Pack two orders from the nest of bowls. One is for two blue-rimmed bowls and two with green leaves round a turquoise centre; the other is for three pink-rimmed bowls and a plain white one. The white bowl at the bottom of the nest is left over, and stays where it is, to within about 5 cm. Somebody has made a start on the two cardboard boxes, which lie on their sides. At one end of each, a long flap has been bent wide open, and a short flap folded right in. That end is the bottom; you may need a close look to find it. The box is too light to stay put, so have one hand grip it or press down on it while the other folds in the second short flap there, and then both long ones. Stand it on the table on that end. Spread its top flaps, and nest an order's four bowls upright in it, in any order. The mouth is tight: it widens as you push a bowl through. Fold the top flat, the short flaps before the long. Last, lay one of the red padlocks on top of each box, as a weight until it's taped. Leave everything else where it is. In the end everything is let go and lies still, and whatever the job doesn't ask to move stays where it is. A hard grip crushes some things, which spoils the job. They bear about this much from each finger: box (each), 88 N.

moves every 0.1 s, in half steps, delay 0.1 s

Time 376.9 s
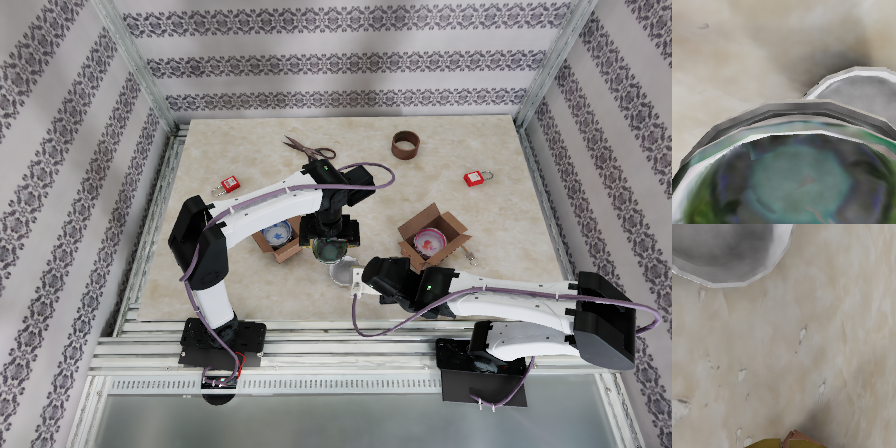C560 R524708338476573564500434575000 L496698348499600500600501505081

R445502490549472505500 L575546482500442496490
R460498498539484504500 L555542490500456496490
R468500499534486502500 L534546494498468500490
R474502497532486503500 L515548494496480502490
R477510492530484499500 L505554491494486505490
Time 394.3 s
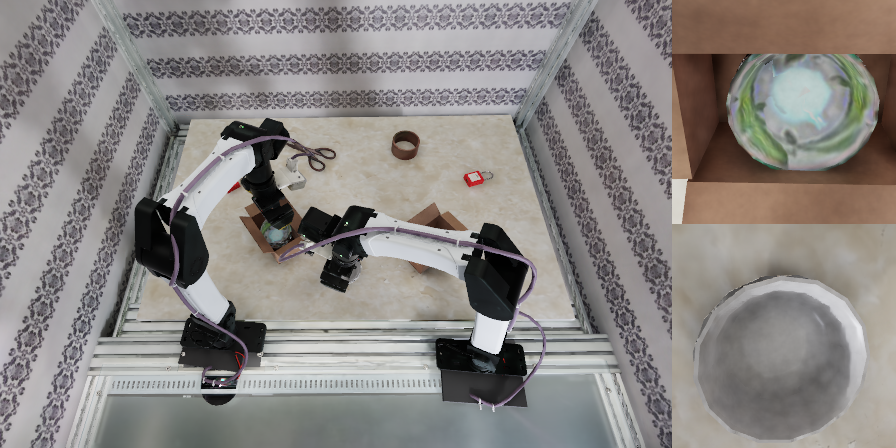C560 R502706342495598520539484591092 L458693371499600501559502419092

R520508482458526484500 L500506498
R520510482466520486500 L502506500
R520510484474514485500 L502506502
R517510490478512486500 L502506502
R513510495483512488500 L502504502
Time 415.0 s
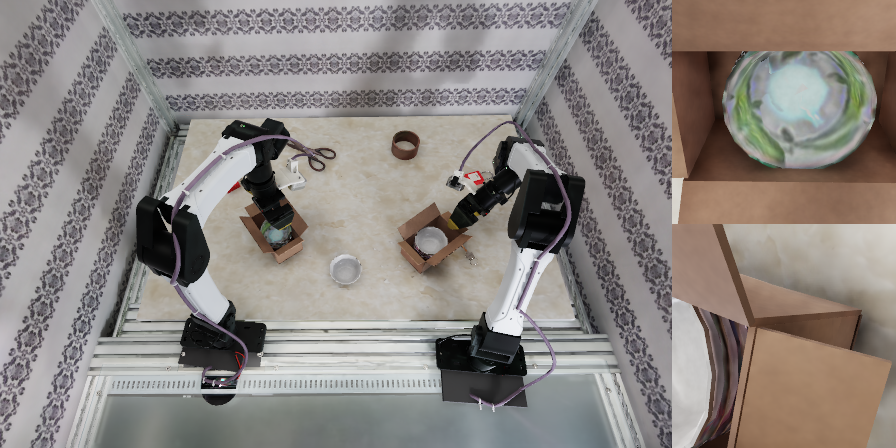C560 R574714373440577477550558564071 L458693371499600500559500419092

R487496473488506499500
R485492473490506499500
R490490479492504499500
R494488483494504499500
R497488486496504498500
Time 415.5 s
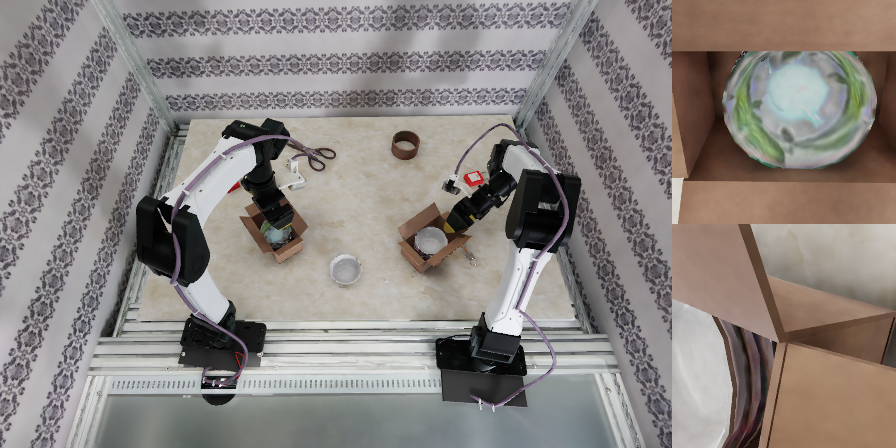C560 R572716371440575473549562561071 L458693371499600500559500419092

R499488488496506498500
R499488488496506498500
R499488488496506496500
R499488488
R499488492
R502492496
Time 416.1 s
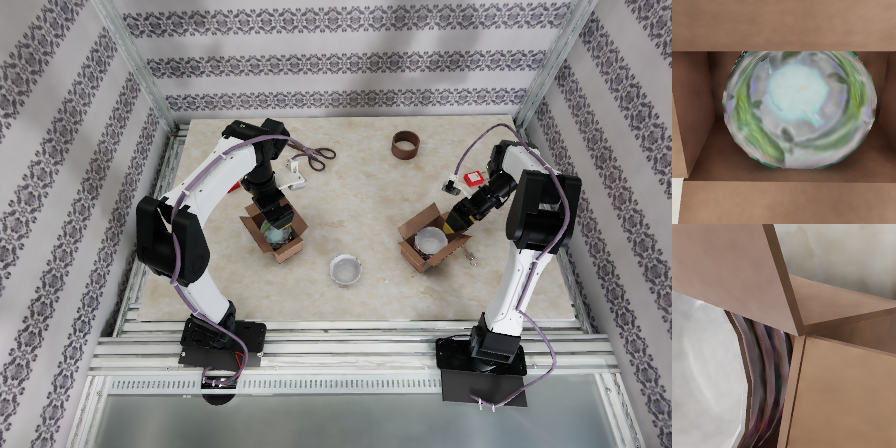C560 R572715370439575473551563559071 L458693371499600500559500419092

hold
hold
hold
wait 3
R500496498502498500489
R500492498504498502489
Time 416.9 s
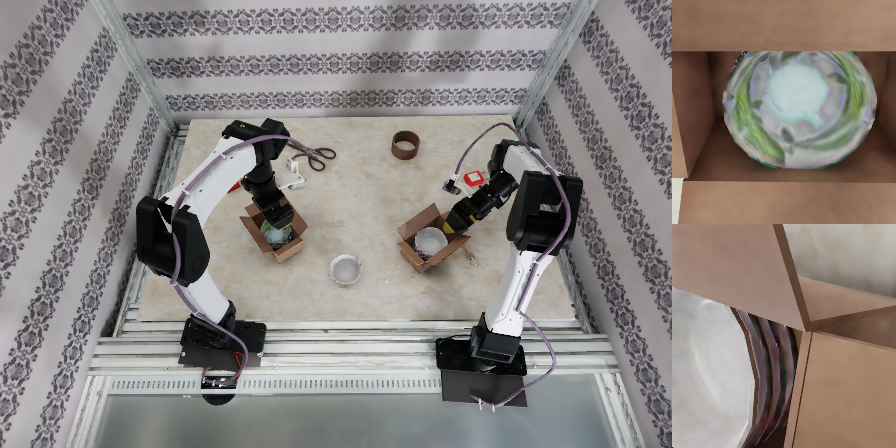C560 R572714369440575473552562558068 L458693371499600500559500419092

R502480502508498501494
R504470504512498501500
R509468507516498502489
R511468511520498502489
R509476511517498504484
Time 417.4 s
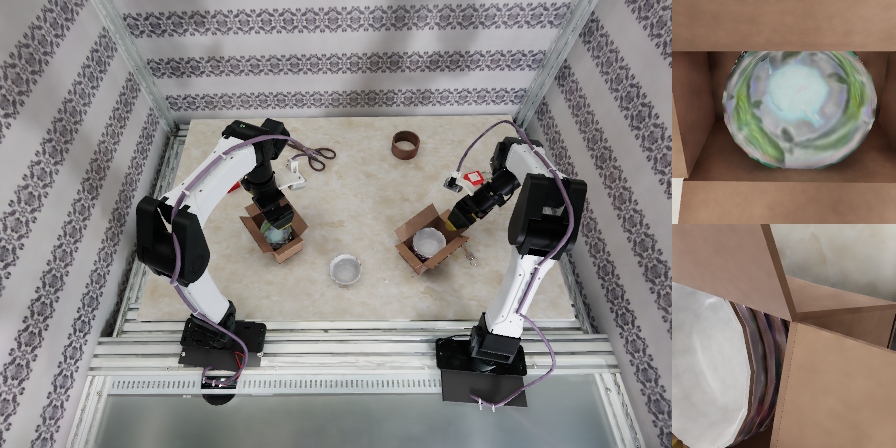C560 R572710370440577477552559562053 L458693371499600500559500419092

R509482509515498504489
R507492509511498505494
R507496509508500503500
R505498510508500503500
R505498510508500503500
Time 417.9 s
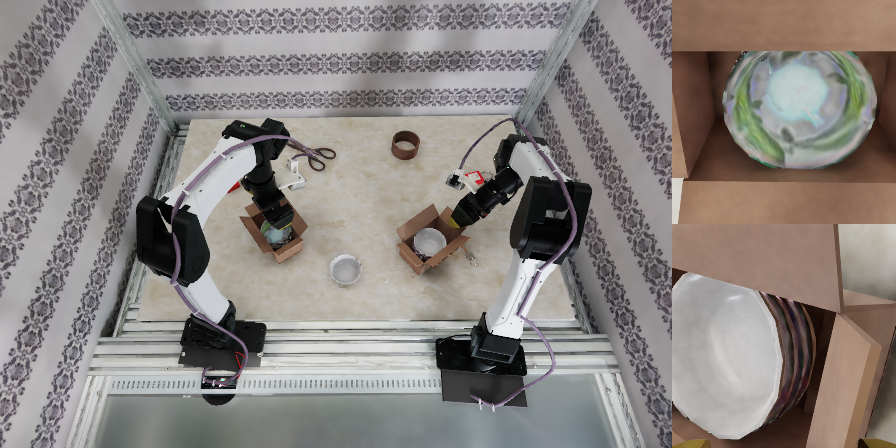C560 R572707370440578480552556564040 L458693371499600500559500419092

R505498512508500503500
R505498512506500503500
R505498512506500503500
R503500512506500503500
R501500510
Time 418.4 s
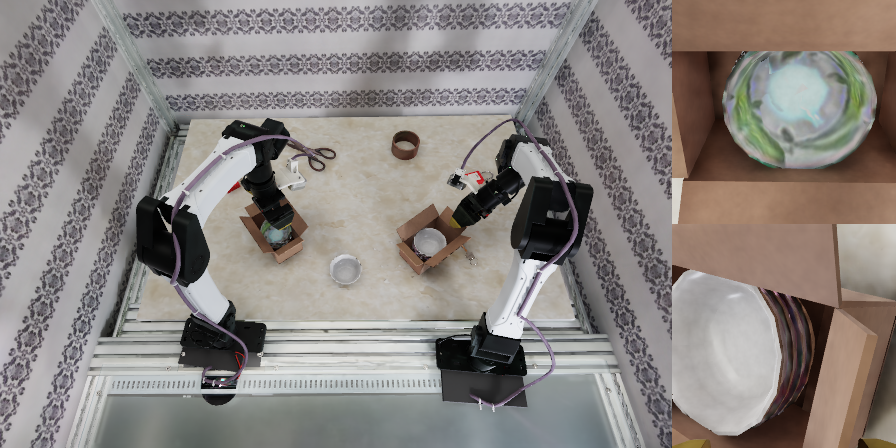C560 R573707370440577481551556565040 L458693371499600500559500419092

R501500510
R501502508
R501502508
R501502508
R503502508
R503502508
R503502506
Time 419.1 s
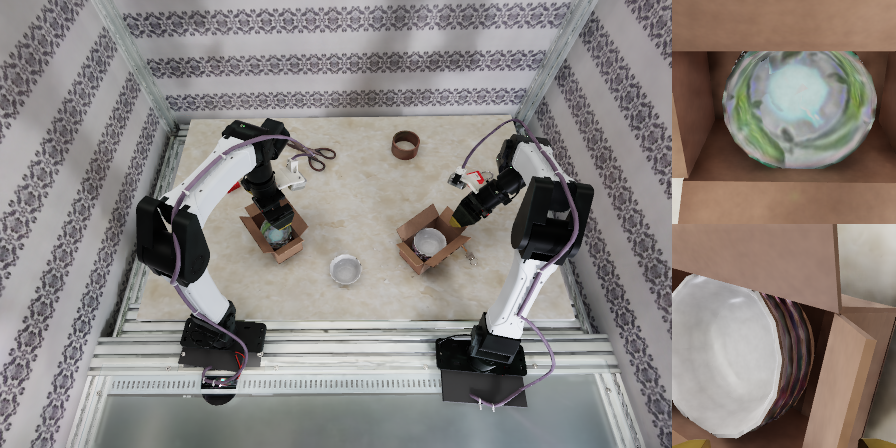C560 R573707370439577482550556566040 L458693371499600500559500419092

R500502504
hold
hold
hold
hold
R500506502496500500482
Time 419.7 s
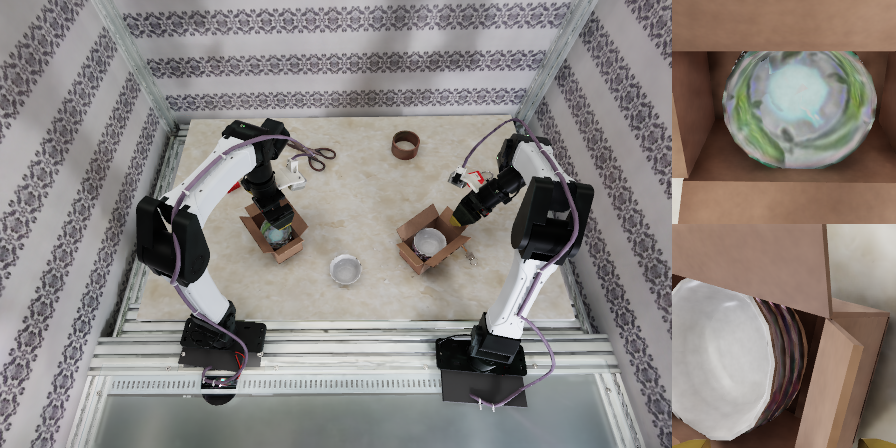C560 R573707371439577483550555567040 L458693371499600500559500419092

R500510504492500501482
R501512508494500501476
R501518506492500501485
R502520498492498499492
R504518496496498498500
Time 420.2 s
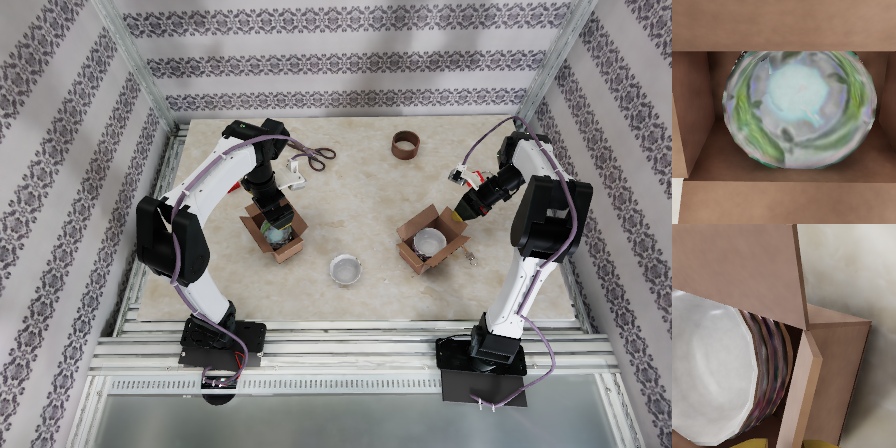C560 R573707373439578484551554567007 L458693371499600500559500419092

R505518489490500483500
R507520487486502467500
R508518485481506454500
R508514483480506444500
R506512485480506442500
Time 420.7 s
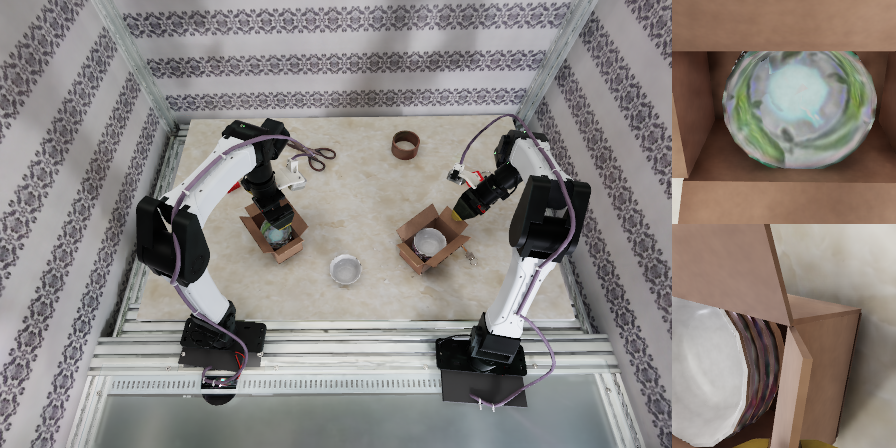C560 R573707373446582482557552563006 L458693371499600500559500419092

R507512491484508441500
R508508497494510448500
R512504503507510453500
R515500504515510454500
R516496500521508453500
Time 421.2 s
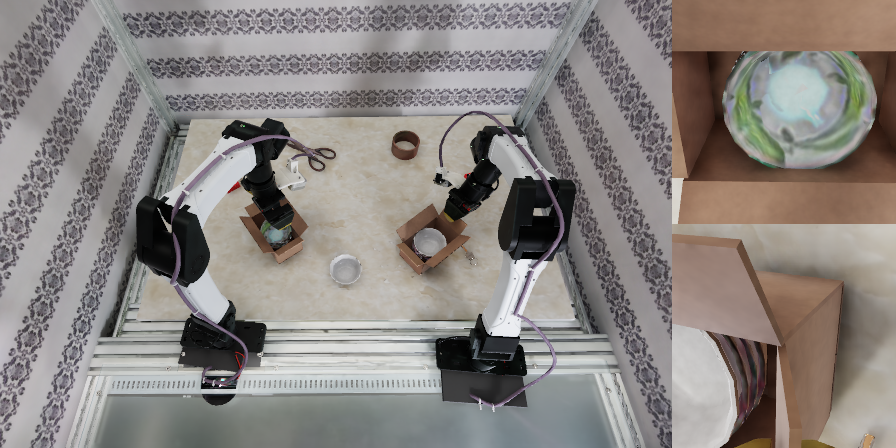C560 R571709373468592478570539560005 L458693371499600500559500419092

R516496500527508451500
R514498500533508448500
R516496502536508446500
R517492508540508443500
R519492512540510443500
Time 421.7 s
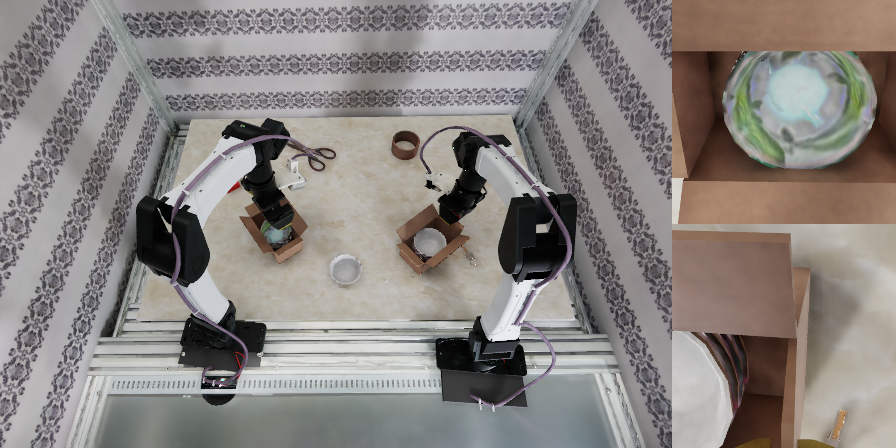C560 R570708372491599493576511564005 L458693371499600500559500419092

R521492512542512445500
R519494508536512456500
R517494504528510465500
R514496502523510473500
R510496499520508476500
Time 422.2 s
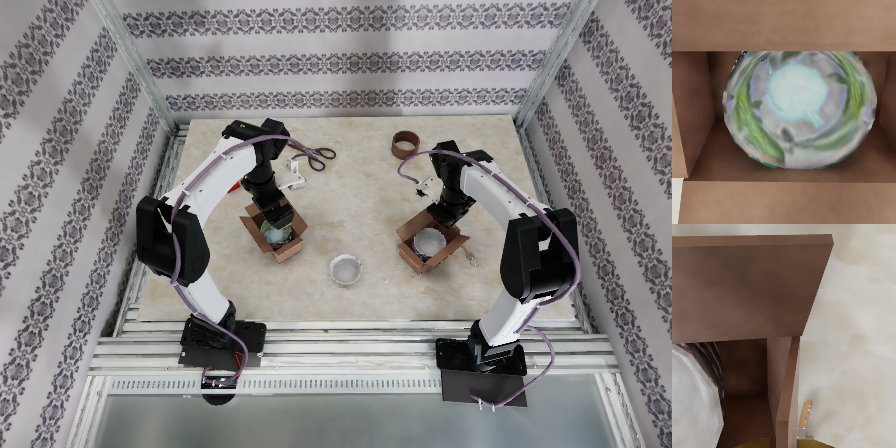C560 R569708371513599509576484563005 L458693371499600500559500419092

R508496495518508478500
R508496495514506482500
R510496495513506487500
R510496497511506489500
R510496497509506491500
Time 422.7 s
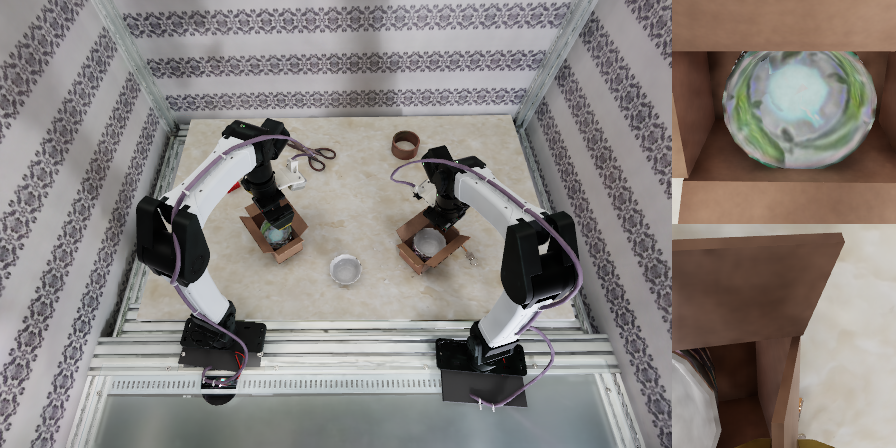C560 R569709371520597514575476561005 L458693371499600500559500419092

R510496497507506491500
R510496497507504491500
R510496497507504491500
R508496499505502493500
R506496501504502496500
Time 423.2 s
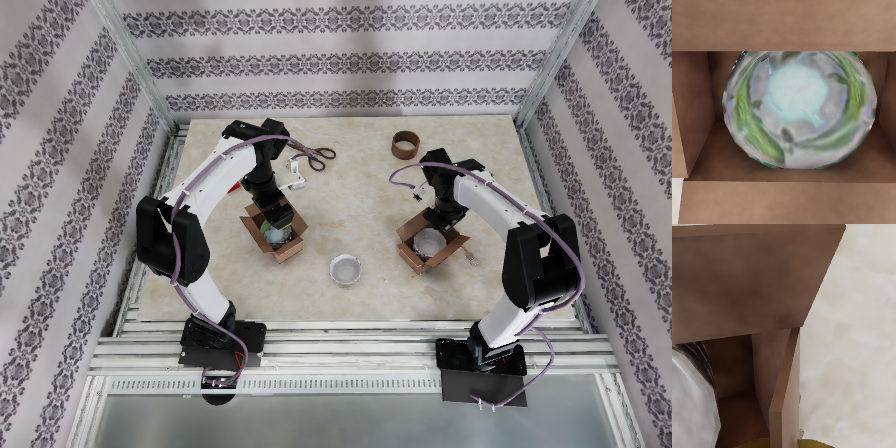C560 R570708370522596516575472560005 L458693371499600500559500419092

R505498506
R502498504
R502498504
hold
hold
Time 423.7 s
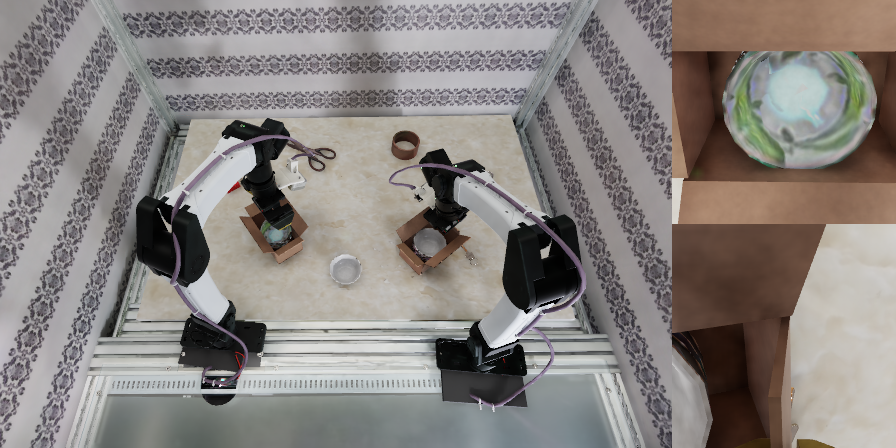C560 R570708370524596517575471559005 L458693371499600500559500419092

R495496494500500500517
R493494489498500498517
R487486487498500500515
R485480488500500500506
R478488486
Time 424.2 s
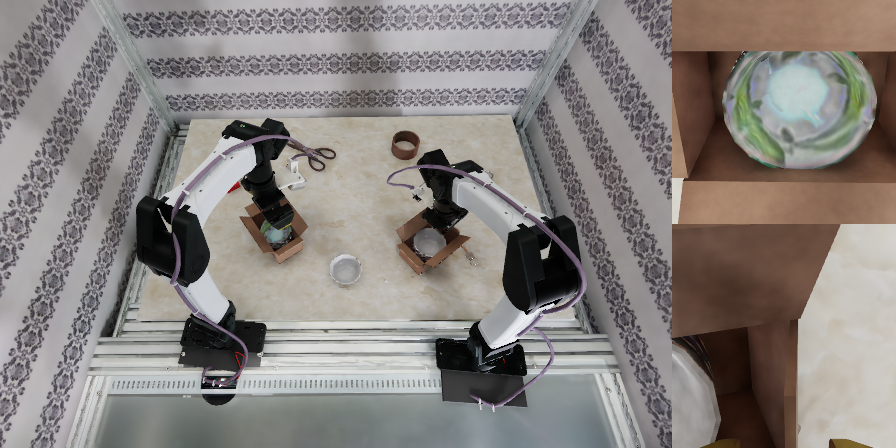C560 R569708369524595518575470559025 L458693371499600500559500419092

R472496487502502502500
R470516485
R474534483500502502500
R482544482
R489542487
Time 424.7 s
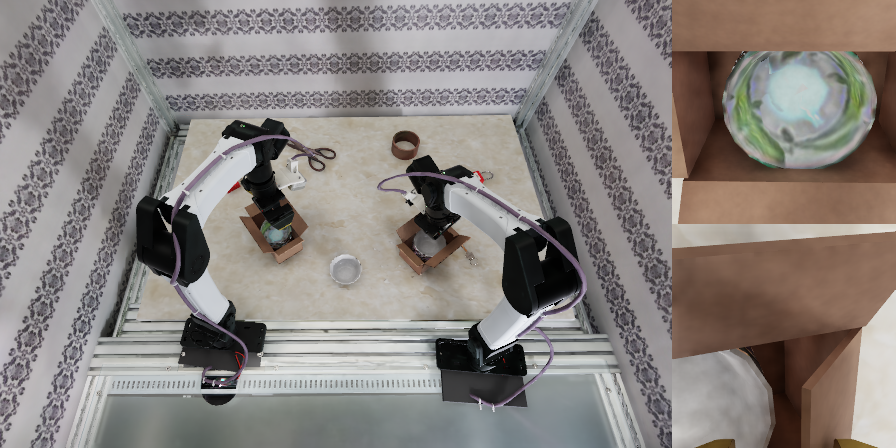C560 R564710367525595519575469559026 L458693371499600500559500419092

R491530495
R494524497498502502500
R500524486492500499500
R503526475486500498500
R503482468483500496508
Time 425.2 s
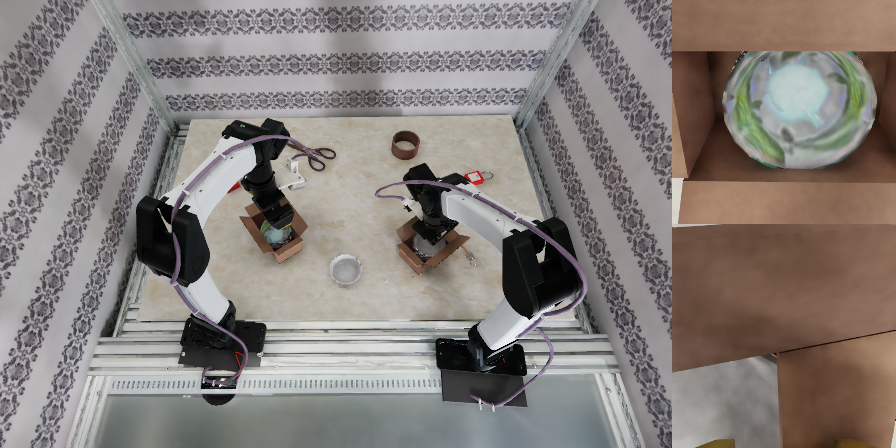C560 R564712365525595519575468558026 L458693371499600500559500419092

R498438462483500496508
R473428453489500493517
R447430451499500494513
R457460452499502494507
R464472446497506490512
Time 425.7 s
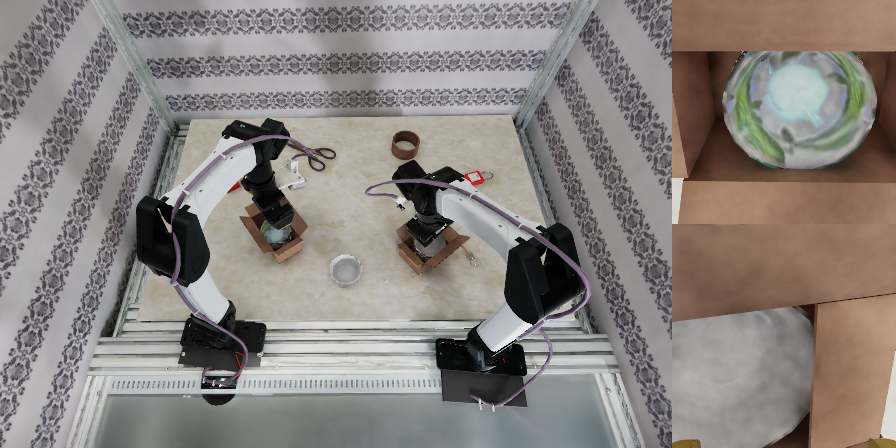C560 R557704361526594520573467561046 L458693371499600500559500419092

R464470446499508490512
R469470455499508490507
R457468454503506492512
R455468457505508491512
R466474465503508490507
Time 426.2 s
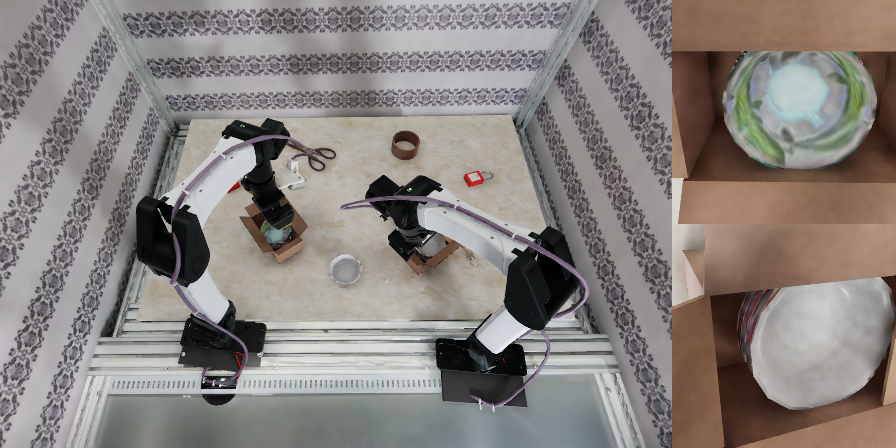C560 R547699352528593523572464559065 L458693371499600500559500419092

R470492485509508491500
R483512506513510489500
R493548511509508489500
R495576509505504491500
R501598508499504494500
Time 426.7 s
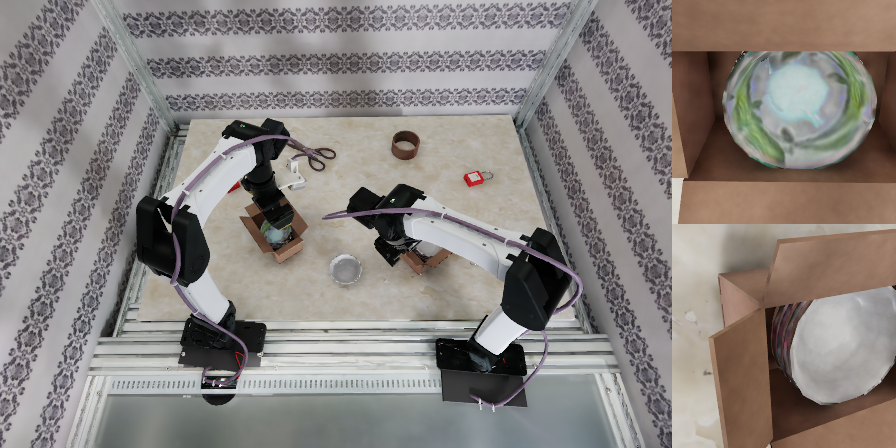C560 R541698350530591530573458554069 L458693371499600500559500419092

R497582508
R503558508497502494486
R515538504495502492486
R520528500493500491476
R522522498491500489484
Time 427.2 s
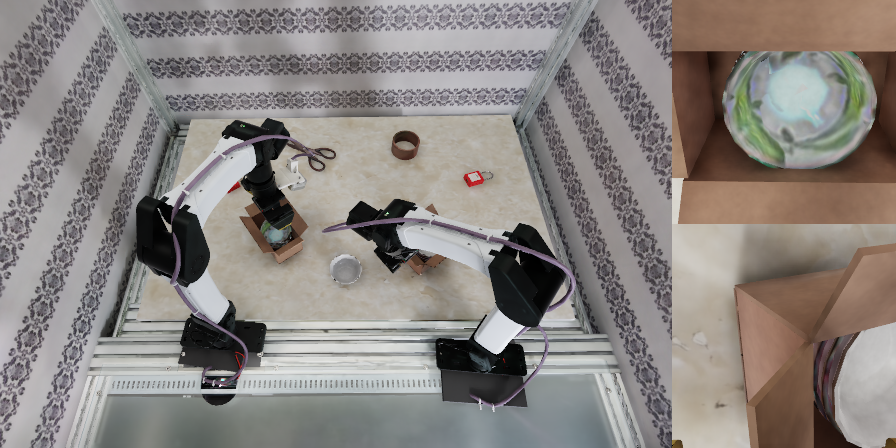C560 R542709350531590529572457554052 L458693371499600500559500419092

R518510500491500491473
R516504500491498491481
R514502499488498497477
R512500499484498502486
R510500497477498512493
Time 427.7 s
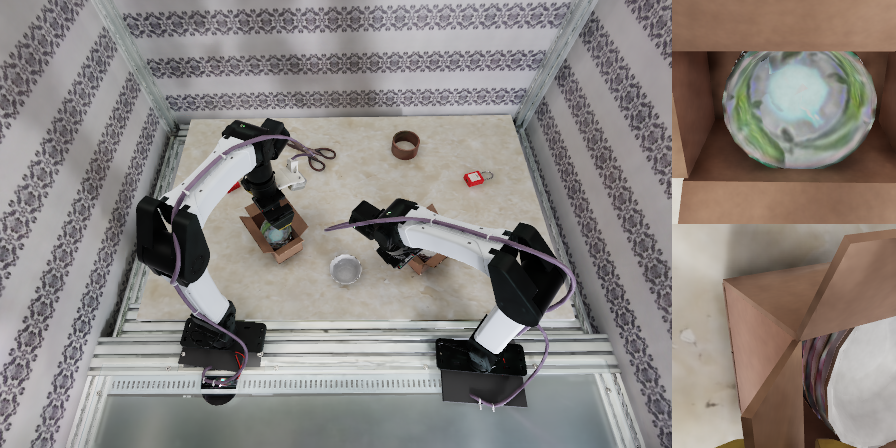C560 R544709351532590528573457553012 L458693371499600500559500419092

R503498494470496521500
R495494490469494529500
R489490489467492534500
R487488489464490540500
R485486492463490546500
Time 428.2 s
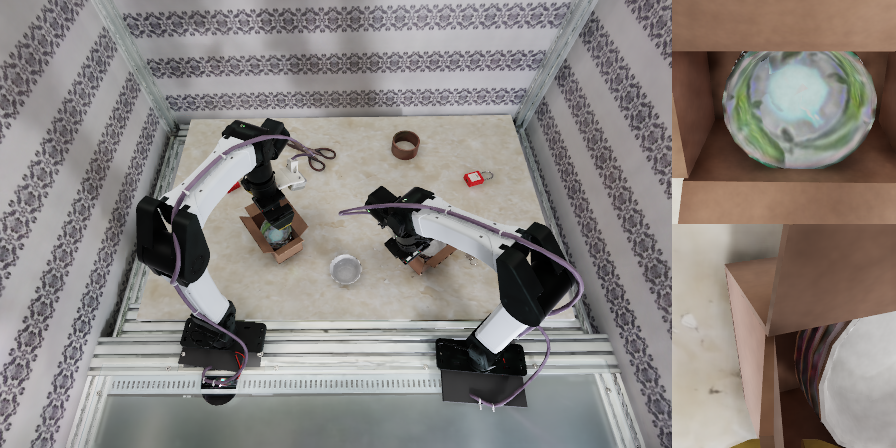C560 R546710351522596515579474556007 L458693371499600500559500419092

R487484491461490548500
R487482489459490551500
R487482487459488551500
R486484483459488551500
R488492485464488540500
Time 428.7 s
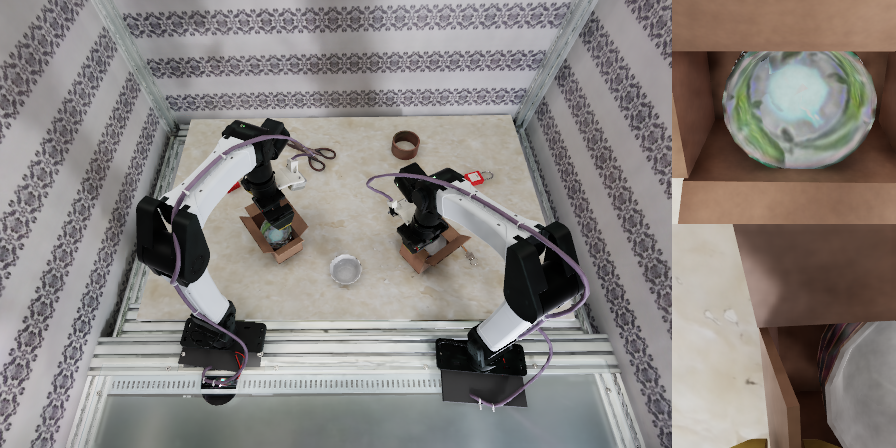C560 R548708353495600498582505557007 L458693371499600500559500419092

R488500485469486531500
R489504489473486525500
R491504491474488523500
R493502493478492520500
R491502491482492516500
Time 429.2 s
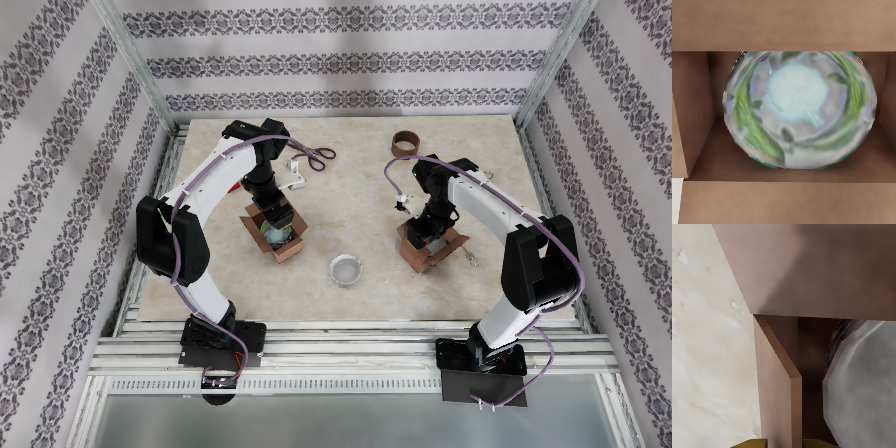C560 R549708353482597487579522557007 L458693371499600500559500419092

R491500491485494512500
R491500491487494509500
R491500491487496509500
R491500491487496509500
R491500491487496509500
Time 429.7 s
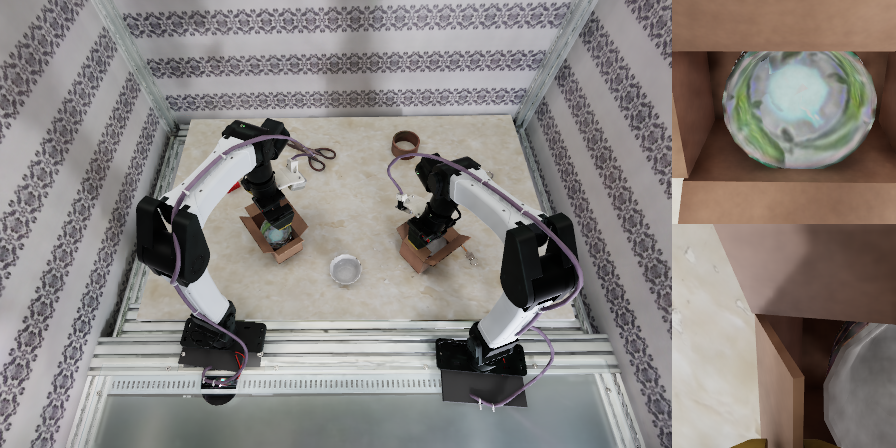C560 R549708354480597486577525558007 L458693371499600500559500419092

R491500491487496509500
R491500491491496507500
R493500491494498505500
R495498492
R498500496
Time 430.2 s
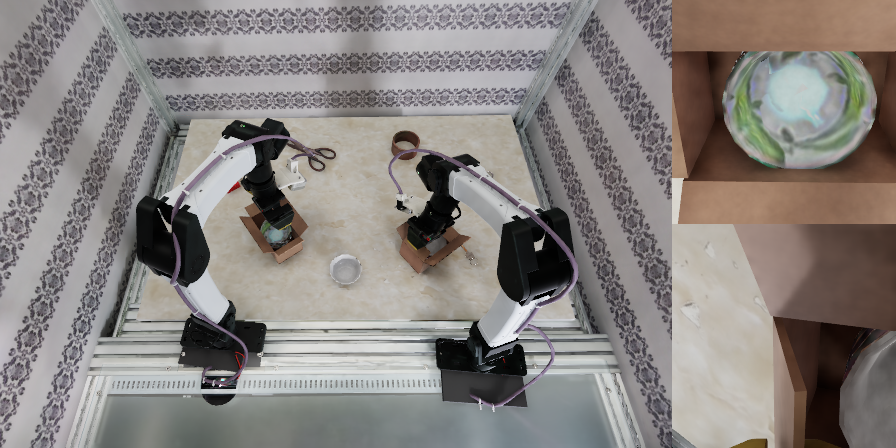C560 R548708353476595480575531558007 L458693371499600500559500419092

hold
hold
hold
R506498499498500498514
R514494500498500498514
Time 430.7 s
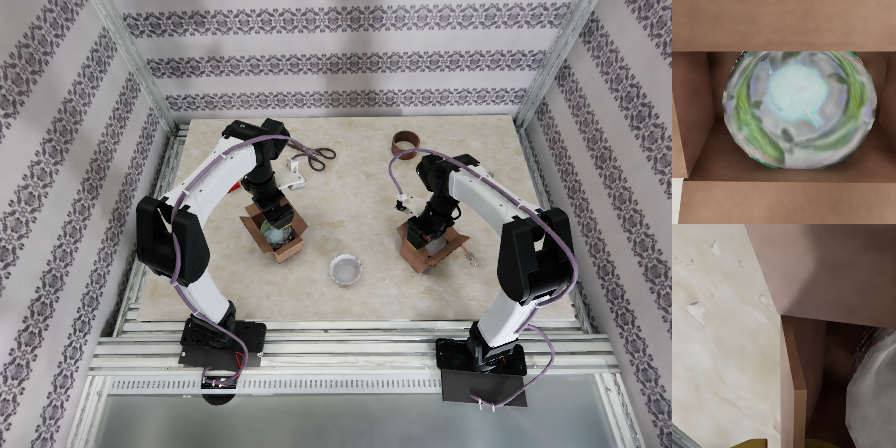C560 R548708353476595480575532558010 L458693371499600500559500419092

R515486506498500498513
R518480514500500498506
R521492526504500500500
R525510531
R529532531504500498500
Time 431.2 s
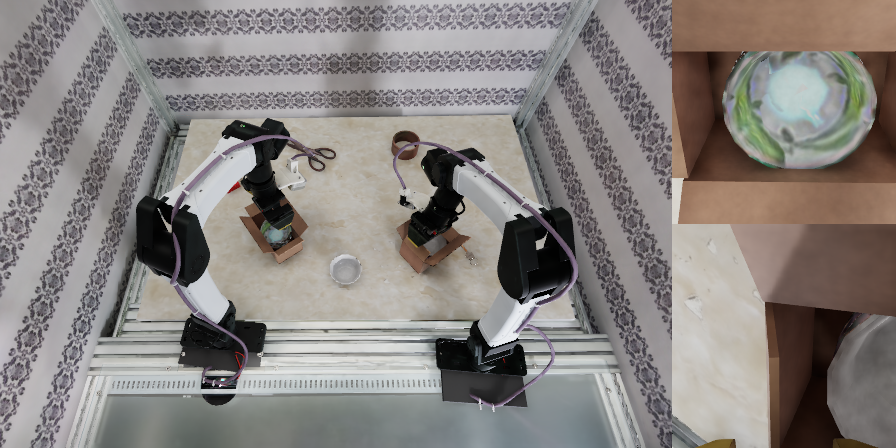C560 R550705354475595480575532558026 L458693371499600500559500419092

R527546531
R521548526508498499500
R516550520506498499500
R511544513
R509536509
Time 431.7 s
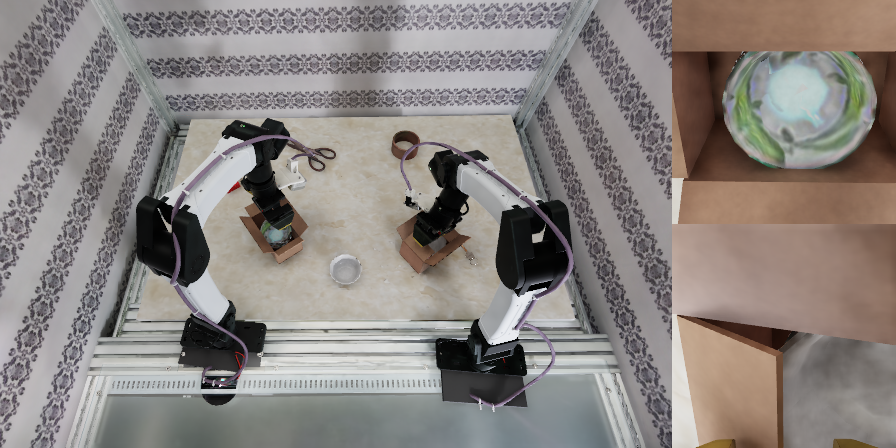C560 R553711357475594479575533557026 L458693371499600500559500419092

R512530503501500494500
R518526496499500490500
R530484499508498477510
R541444504514498462510
R541424512524500457505
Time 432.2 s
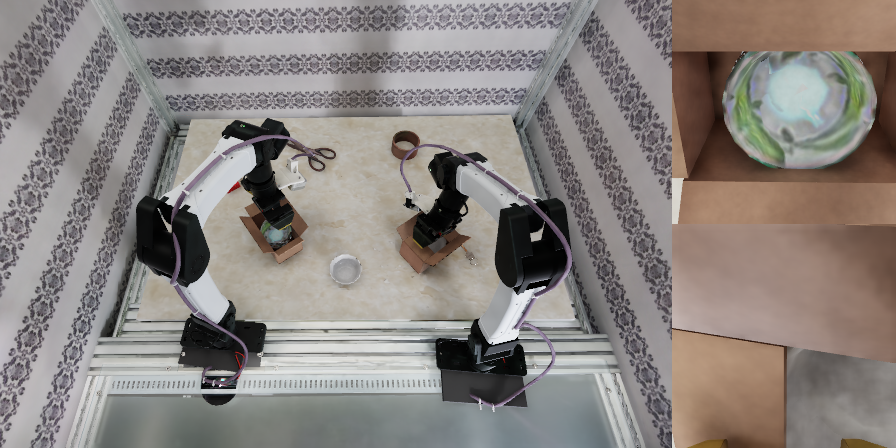C560 R555712357477595478575531558033 L458693371499600500559500419092

R535410522532500458500
R528416519533504466500
R524426518531506471500
R521450512519552474524
R519466508514598478524
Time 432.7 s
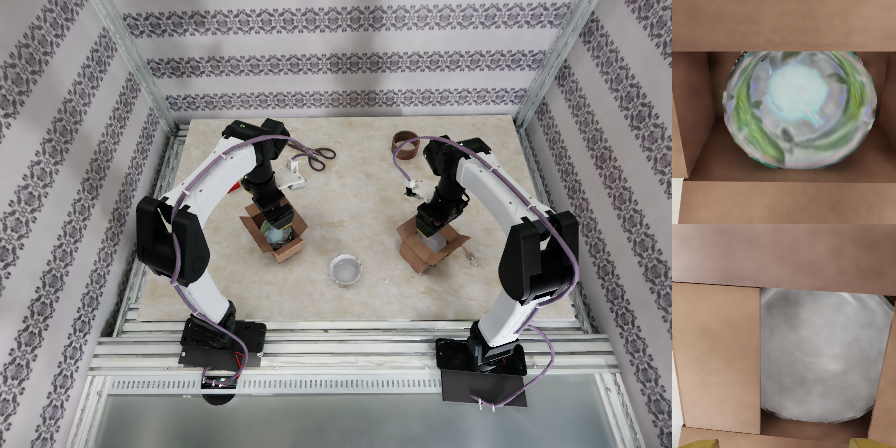C560 R557699360493599492578511562041 L458693371499600500559500419092

R517478506508634483513
R517482506508652485500
R515482508509660487500
R513480509509664487500
R513482511509668487500
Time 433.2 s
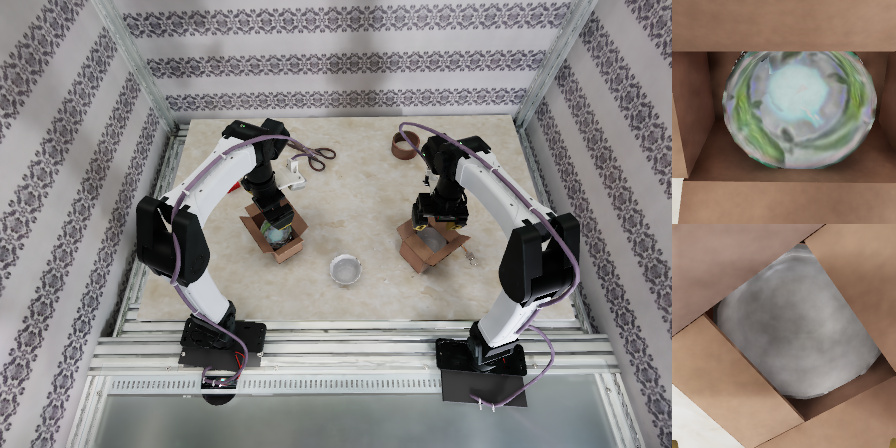C560 R557698360496600493600503492058 L458693371499600500559500419092

R513482511509670489500
R513482511511624489500
R513482511511580491500
R513482511511544491500
R513482511513526493500
